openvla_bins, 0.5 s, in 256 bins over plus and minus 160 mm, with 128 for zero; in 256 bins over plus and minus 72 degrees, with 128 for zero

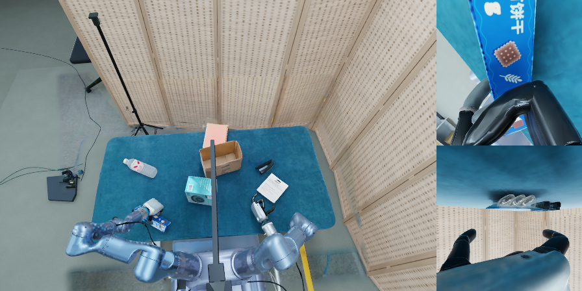R 259 298 1352, 59 -47 66, -79 -51 33, 99, tips 10 72 136, 5 156 140, -8 83 87, -26 81 81, -40 82 67. L -347 395 1343, 3 88 48, 50 -43 75, 43, tips 16 96 113, 33 130 135, 33 87 88, 41 86 64, 54 83 52. Camera 1383, -1 -54 -84

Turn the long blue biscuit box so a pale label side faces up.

128 128 128 128 128 128 251 128 128 128 128 128 128 128 128 128 128 128 128 128 128 128 132 123 135 96 115 136 50 128 128 128 128 128 128 128 128 128 128 128 128 128 128 128
